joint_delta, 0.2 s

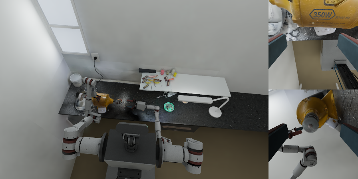R joints 123 -107 -72 -44 67 86 5, 518 96 102, 7 100 0, -34 3 -94, 78. L joints -127 -90 100 -114 -13 151 -18, 464 402 199, -2 -1 -100, -2 -100 1, 77. Camera -186 -13 1389, 57 3 -82, 8 -100 2

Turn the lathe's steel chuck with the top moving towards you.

R514478493523491470496486
